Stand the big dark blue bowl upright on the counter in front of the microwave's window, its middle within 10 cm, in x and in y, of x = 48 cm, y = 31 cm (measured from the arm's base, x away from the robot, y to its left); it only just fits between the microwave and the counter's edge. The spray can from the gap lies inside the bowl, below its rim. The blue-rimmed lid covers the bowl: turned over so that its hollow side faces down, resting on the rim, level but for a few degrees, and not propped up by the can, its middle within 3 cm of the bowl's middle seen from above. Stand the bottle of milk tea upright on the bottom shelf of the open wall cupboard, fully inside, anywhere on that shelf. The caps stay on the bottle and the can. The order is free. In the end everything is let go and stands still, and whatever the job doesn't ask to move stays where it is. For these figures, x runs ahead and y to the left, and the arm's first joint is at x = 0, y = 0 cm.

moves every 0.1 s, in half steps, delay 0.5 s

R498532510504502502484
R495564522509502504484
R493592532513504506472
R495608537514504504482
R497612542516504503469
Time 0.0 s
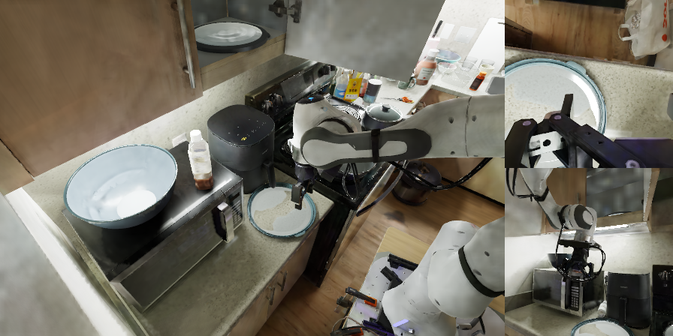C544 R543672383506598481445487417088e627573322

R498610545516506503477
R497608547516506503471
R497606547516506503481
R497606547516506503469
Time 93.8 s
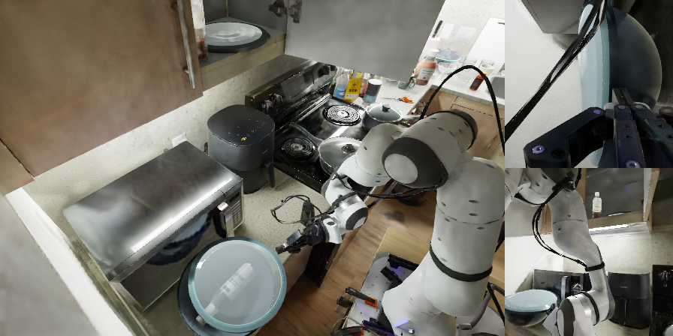C544 R521706356409503459503600501000e594588355

R472488479504506502500
R470488480504506502500
R469488482504506500500
R474486484503506499500
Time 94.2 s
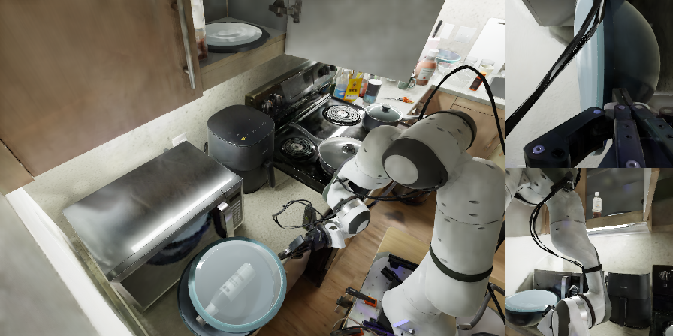C544 R522707351410503457504600500000e593588354

R479482488503506497500
R482480492503506497500
R484476493503506497500
R484474491502506496500
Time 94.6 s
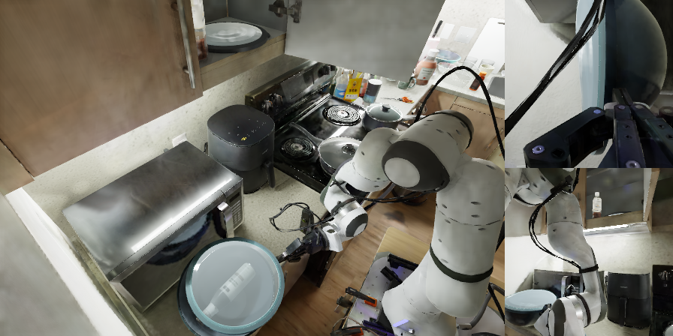C544 R519706349410502457502600500000e592588353

R484474491502506496500
R485474489500506496500
R485474489500506496500
R483476488499506497500
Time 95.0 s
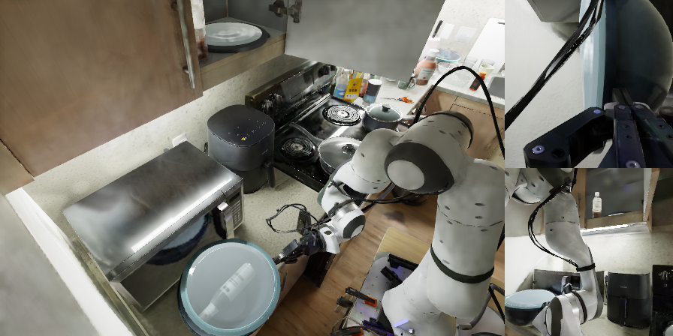C544 R516705347410502457502600501000e592587351

R481478487
R485484489
R489488491500504496500
R493492495500506496500
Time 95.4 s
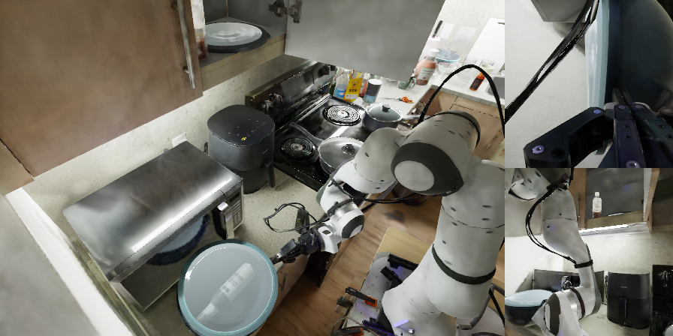C544 R514702347410502457502600502000e593585349

R495492496500506496500
R497492497500506496500
R497492497500506496500
R497492497
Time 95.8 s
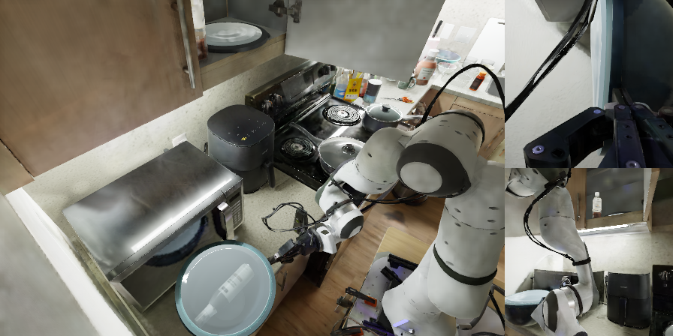C544 R512701345410502457501600502000e594584348

R499492497
R501496498
hold
hold
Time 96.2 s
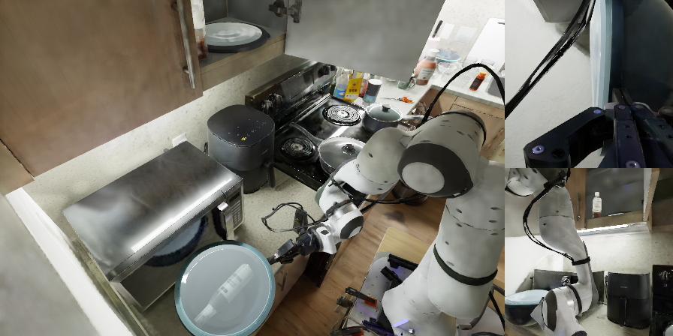C544 R512701345409503458502600502000e595584347

R501504503
R499504502
R499504502
R499504502
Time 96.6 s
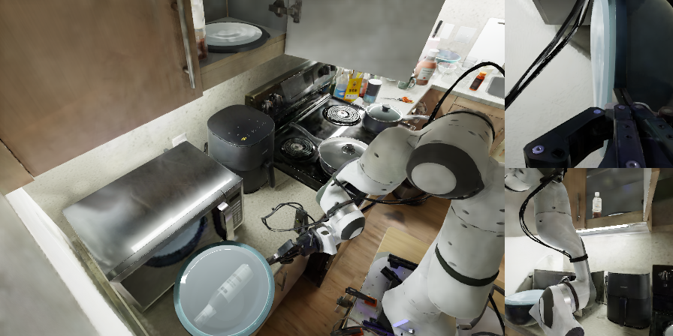C544 R512699345409504460503600502000e597582345

R499504502
R499504502
R499504502
R499504502
R499504502
R499504502
R499504502
R499504502
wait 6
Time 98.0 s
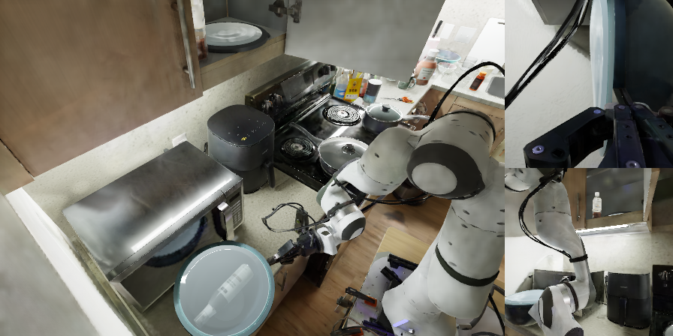C544 R512700345409504460504600501000e597582345

hold
hold
R525496513
R549492528
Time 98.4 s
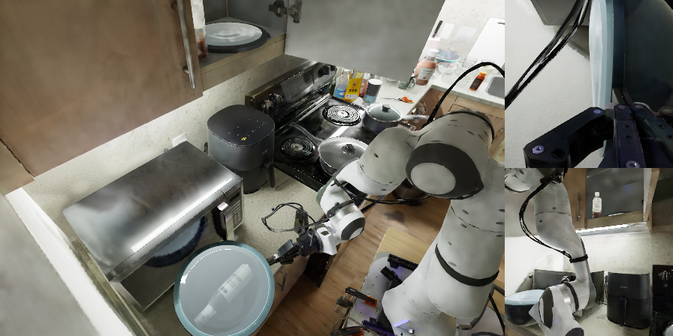C544 R512700345409504460504600502000e597582346

R566480543500498500533
R575464553500498500533
R568442559499498497540
R557422558499498497540
R545414551499498497540
R539418546499498497540
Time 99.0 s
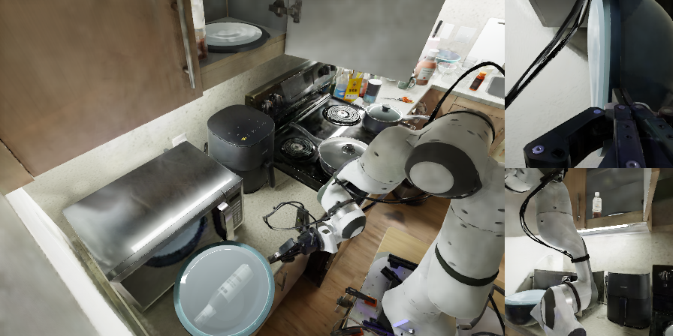C544 R515701348409505460505600503003e598582346

R528442526500498496540
R520464509500498496539
R515480496500498496530
R514490489498496495521
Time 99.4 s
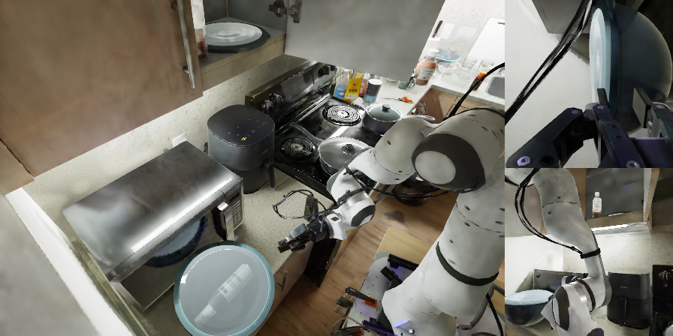C544 R524693360408505460505600503044e606579346

R514492489497496497512
R514492489
R512492492
R509492495
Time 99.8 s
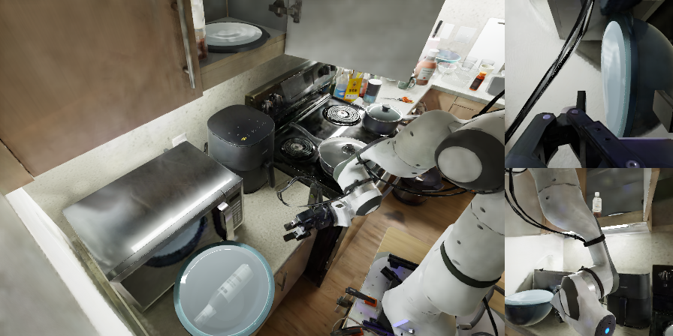C544 R525688364408506461505600503076e612577343

R505492498
R503496499
hold
hold
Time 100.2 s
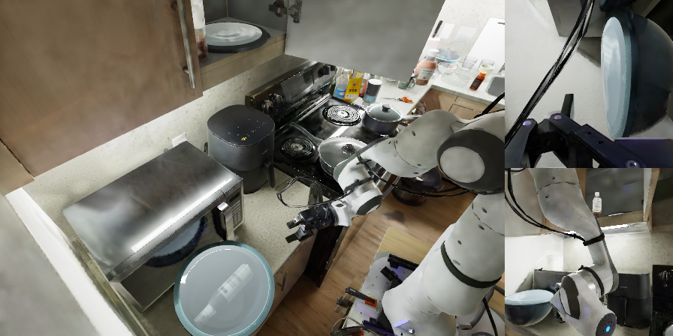C544 R526688362409507459506600502088e613576342

hold
hold
hold
hold
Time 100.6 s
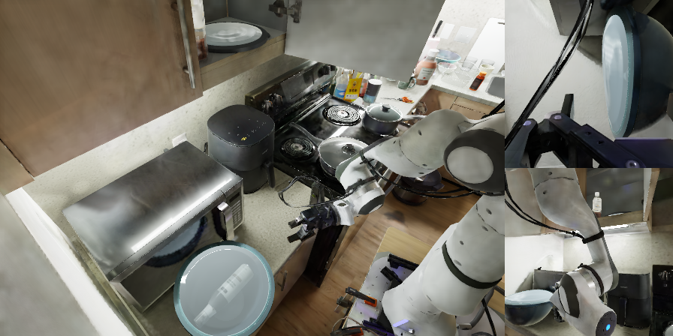C544 R527687362409507459506600502088e614576341

hold
hold
hold
hold
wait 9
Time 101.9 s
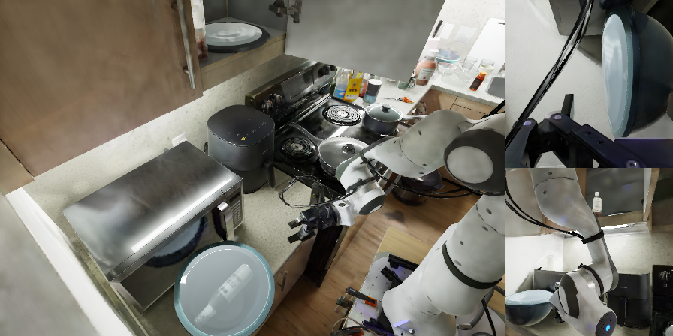C544 R527687362409507459507600502088e614576341

hold
hold
hold
hold
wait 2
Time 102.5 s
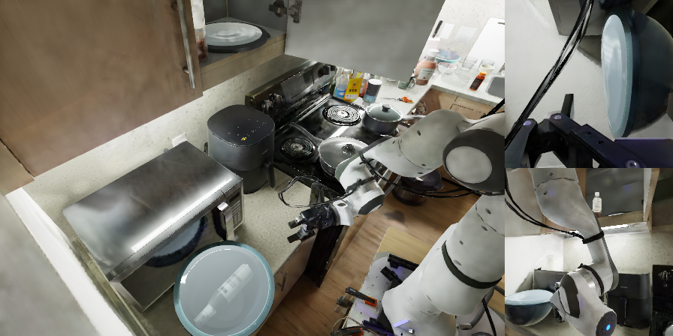C544 R527687362409507459507600502088e614576341

hold
hold
hold
hold
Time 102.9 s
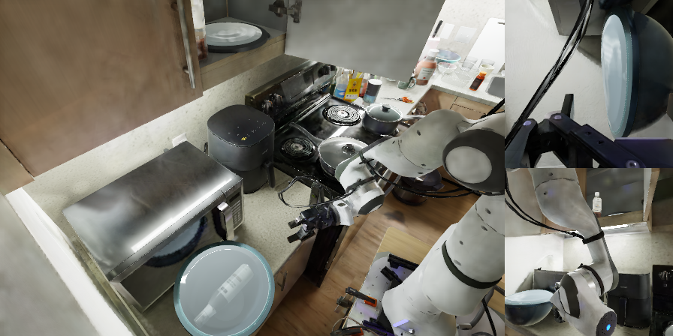C544 R527687362409507459507600502088e614576341

hold
hold
hold
hold
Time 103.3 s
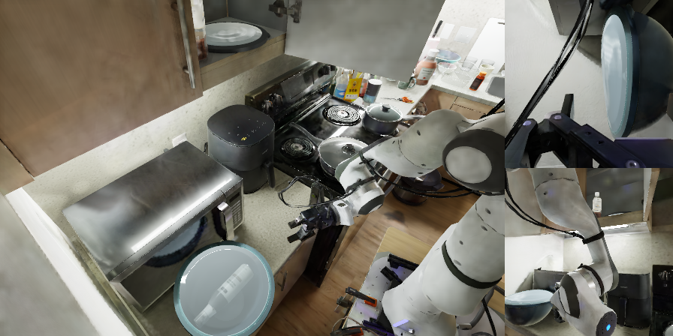C544 R527687362409507459506600503088e614576341

done
